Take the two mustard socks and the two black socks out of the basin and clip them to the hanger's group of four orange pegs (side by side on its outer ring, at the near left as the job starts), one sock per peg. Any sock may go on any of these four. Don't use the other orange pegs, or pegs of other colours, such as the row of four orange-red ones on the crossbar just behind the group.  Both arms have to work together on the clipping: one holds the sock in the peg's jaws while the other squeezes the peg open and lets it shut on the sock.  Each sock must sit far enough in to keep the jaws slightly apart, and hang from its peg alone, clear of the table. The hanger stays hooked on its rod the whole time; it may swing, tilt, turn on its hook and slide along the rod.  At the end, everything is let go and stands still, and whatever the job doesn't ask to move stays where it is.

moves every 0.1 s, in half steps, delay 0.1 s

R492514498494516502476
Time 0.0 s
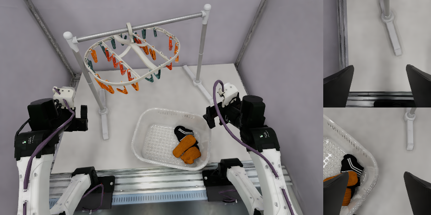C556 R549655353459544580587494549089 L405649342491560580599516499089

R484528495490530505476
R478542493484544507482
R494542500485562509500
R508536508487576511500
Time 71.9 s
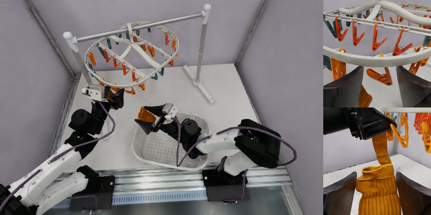C556 R473649347417466543546499589061 L447633369528476593596501471055

L498508500
L498508500
L498508500
L498508500
L500506500
L500506500
L500506500
L500506500
L500506500
L500506500
L500506500
L502506500
L500506500
L502506500
L500502500498492500482
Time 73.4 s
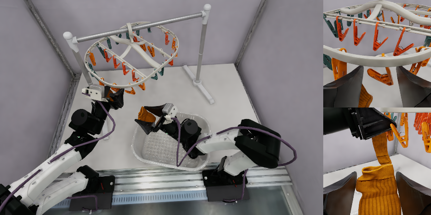C556 R473649347417466543547499589061 L447633369528476593596501472055

L498498498498482500482
L500496498498482500476
L504496498500488502488
R477506515 L502490502502490500473
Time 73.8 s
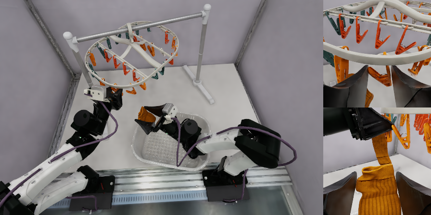C556 R473649347417466543547499589061 L447634369523478595597501476034

R456510532 L502486500502494500479
R433514544 L508486498504498498475
R423512554 L510482499504498498485
R427504554 L510484497498508500486
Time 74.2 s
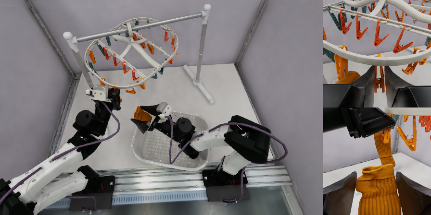C556 R466652350416468544547499588061 L447634369520478595598502480014

R435496550502500506490 L512484493492516504486
R452494537502498506490 L512484493490518503490
R460494532502498506490 L515484491488522503490
R464494528 L517488491486522501490
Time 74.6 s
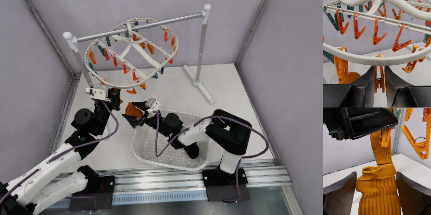C556 R457654356416468544547499588061 L448634369525482595597504476014

R464494528 L517490491486524501490
R469496524 L517490491488520499490
R475494521 L517490489488522499490
R477494519 L519490487486522501490
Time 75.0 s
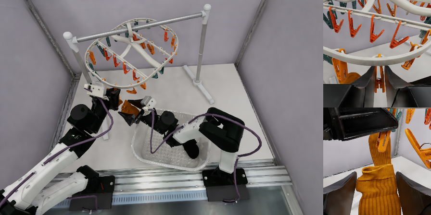C556 R452653359417466544547498588061 L448634368532489594595504468014

R477494519 L517492487486524501490
R479500519 L515492489486522501490
R483500515 L517492487484524501490
R485500513 L519494483480528503490
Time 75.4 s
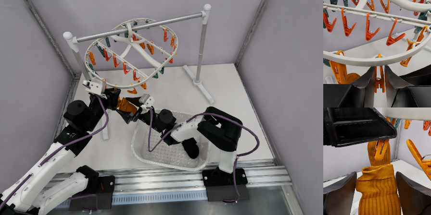C556 R451650360418463544547498588061 L448634368539495592592503462014

R487500513496498496490 L519496485482526501490
R489500511 L519500487486520501490
R491500510 L519502491490514499490
R493500510 L519502491492512498490
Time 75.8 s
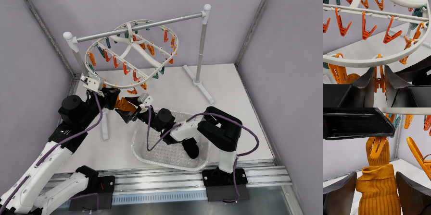C556 R450651361417465544547498588061 L449633367546500589589502454014

R493498510 L514502493494508498490
R493496510 L512502495494508498490
R496498508 L510500495496506500490
R496502506 L508500496496506500490
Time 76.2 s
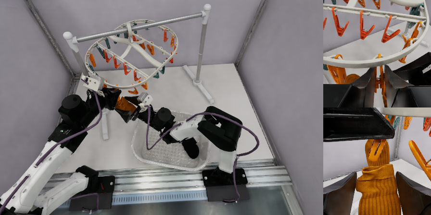C556 R450650361417465544547498588061 L450633366547502588588500453014

R498506502 L508500496
R498506500 L506500496
R498504500 L506500496
L504500496
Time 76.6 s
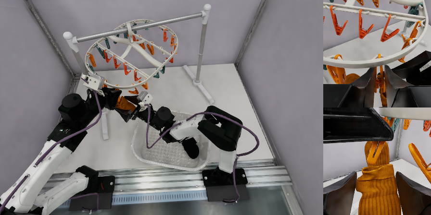C556 R449650362417465543546499589061 L450633366548503588588499452014

L504500498
L504500498
L504500498
L504498498
hold
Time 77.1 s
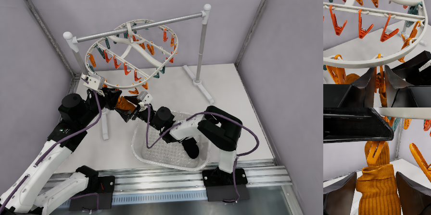C556 R449650362417466543546499589061 L450633366548503587587499452014

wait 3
R498498496
R497496490
R495496488
R495492488
R497490490
R497490490
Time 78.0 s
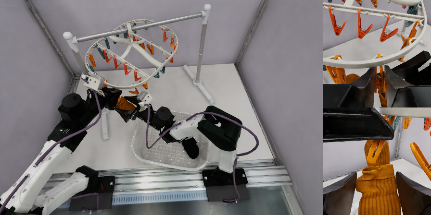C556 R449650362417466543546499589061 L450633366549503587587499451014

R497490490
R499490490
R499488490
R498490492
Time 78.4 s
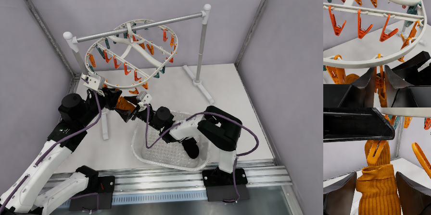C556 R449651361416466543546499589061 L450633366549503587587499451014

R500488494
R504488498
R504488500
R504488500
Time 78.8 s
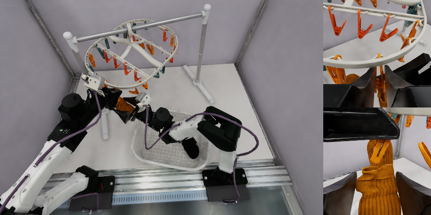C556 R448651361416467543546500589061 L450633366549503587587499451014

R504488500
R502492500
R502496500
hold
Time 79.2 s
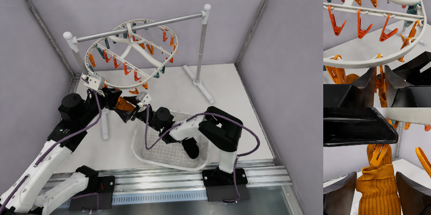C556 R449649361417466544547499588061 L450633366549503587587500451014

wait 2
R502500500
R502498500
R502494498
R502488500
R502484500
R500484500
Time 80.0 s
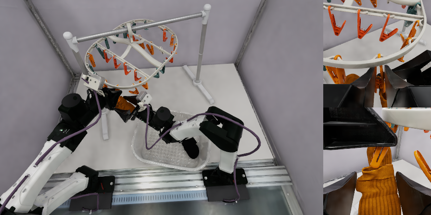C556 R449648360417465543547499588061 L450633366549503587587500451014

R500484500
R498486500
R498488500
R498486502
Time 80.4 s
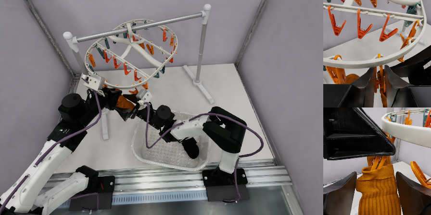C556 R449645360417465543547499588061 L450633366549503587587500451014

R498492500
R498494500
R498494500
R498494500
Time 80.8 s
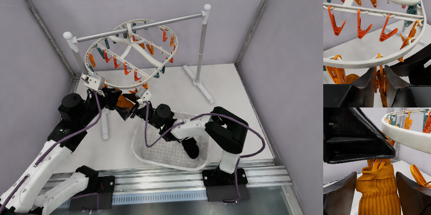C556 R449644360417466544547499589061 L450633366549503587587500451014

R498494500
R500494500
R500494500
R500494500
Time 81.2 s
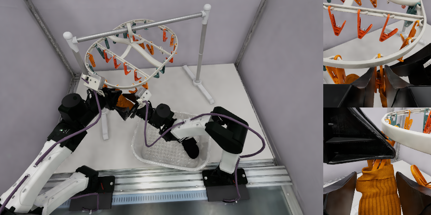C556 R449644361416466544547499589061 L450633366549503587587500451014

R500494500
R500494498
R500494500
R500496498
R500496498
R500496500
hold
R500496500
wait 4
L498500500500500500514
L498500500500500500508
L498502500500500500507
hold
R502510498
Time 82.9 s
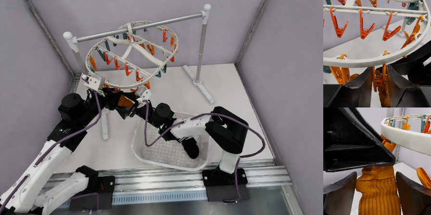C556 R449642361417465543547499588061 L451633366550503587587500450022

R500512498
R500512500
R500512498 L498502500500498500509
R500512498 L498500500500498500509
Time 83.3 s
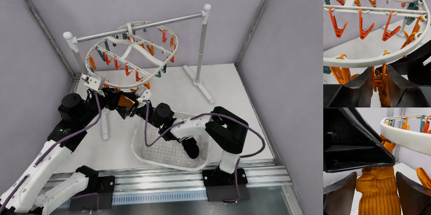C556 R449642361417465543547499588061 L451633366550503586587500450024

R502510498 L498500500500498500507
R500510498 L496500502
R500510498
R500510498
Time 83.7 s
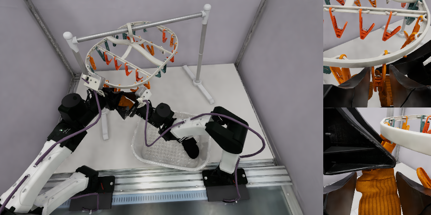C556 R449642361417465543547499588061 L451633366550503586587500450030

R500510500 L498502500500498500505
R502510500 L500500500500500500505
R502512500
R500510500
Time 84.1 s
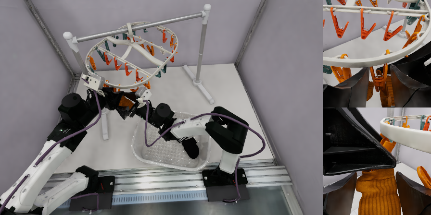C556 R449642360417465543547499589061 L451633366549503587587500450035

R500508500
R500504502
R498504502498500500514 L500502500
R500504502498500500513
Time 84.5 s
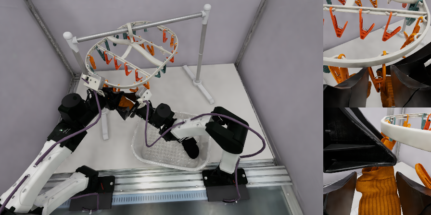C556 R449643360417465543547499589061 L451633366549503587587500450035

R500504500498500500512
hold
hold
hold
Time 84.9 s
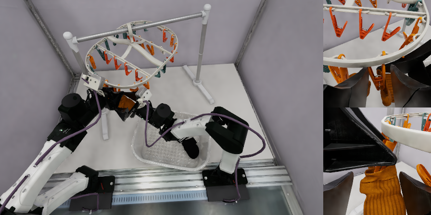C556 R449643360417465543547499589073 L451633366549503587587500450035

hold
L500502498
hold
R506508496 L495502488500500500506
R512514495 L491502479500500500506
R529526486 L480506461498500500506
R541522478 L473512450
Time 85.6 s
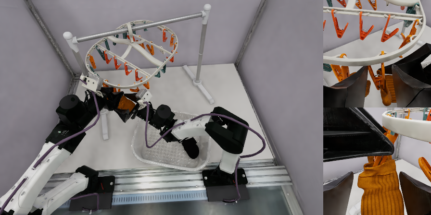C556 R450647360416468544546499589073 L450631364549500587587500451040

R560516469504500506500 L469520442494500502500
R570506464506500508500 L465526440492500504500
R564494468505500510500 L473532452488500503500
R571482476505506510500 L506548470481508511509
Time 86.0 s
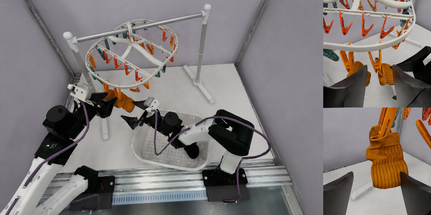C556 R458654355415471544546499589073 L445628354549496587587501451042

R579474486505512510500 L537564486477514517509
R593476493504518508500 L560576493473520522507
R572476500504516506500 L548562497479516519500
R570480504502518504500 L542558500483512521500
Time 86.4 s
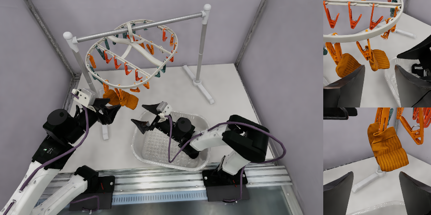C556 R470653351417469547549500587073 L450634350557504582582501443050

R576490510502520500500 L540552500485510521500
R590504511498524496500 L552554497485514523500
R571506514498522494500 L542546498485512519500
R571506518498522492500 L540544500487510519500
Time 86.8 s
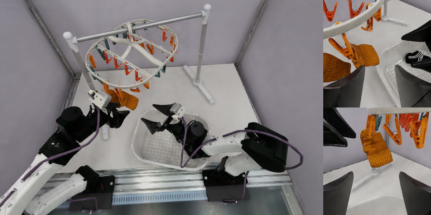C556 R482649349422465552555502583073 L458641349564515576576504435050

R573514520497522490500 L540536498489510519500
R587522521495524486500 L554536493489516521500
R567518518495520488500 L542526494491512518500
R565518518495520488500 L542522496491512516500
